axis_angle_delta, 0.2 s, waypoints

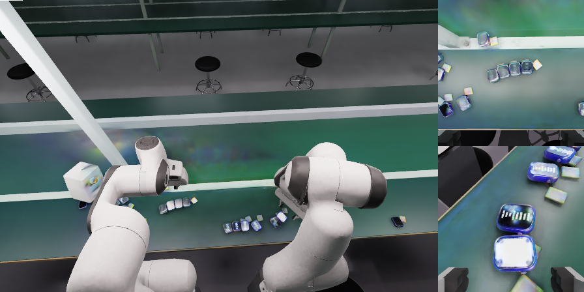R 299 -325 55, -24 32 -92, 81 59 -1, 67. L 329 233 314, 0 2 -100, -1 -100 -2, 78. Camera -113 35 1107, 63 -3 -78, -6 -100 -1

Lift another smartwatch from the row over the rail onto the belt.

right position: 0.4 0.0 0.6; rotation: -0.47 -0.37 0.80 1.7; gripper: 6.9
